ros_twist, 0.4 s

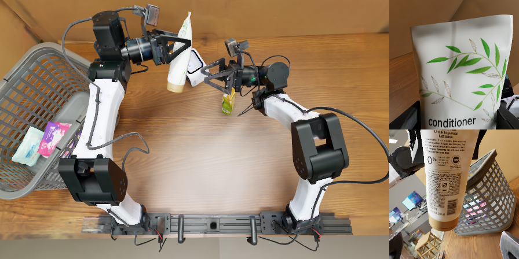R 401 22 295, -5 99 13, 77 12 -63, 85. L 457 82 374, 32 -94 -12, -76 -33 56, 55. Camera 28 35 899, 33 3 -94, -1 -100 -4

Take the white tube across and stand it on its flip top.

right_twist: {linear: {x: 0.000, y: 0.000, z: 0.000}, angular: {x: 0.00, y: 0.00, z: 0.00}}
right_gripper: {position: 0.086}
left_twist: {linear: {x: 0.001, y: 0.000, z: -0.002}, angular: {x: 0.00, y: 0.00, z: 0.00}}
left_gripper: {position: 0.049}
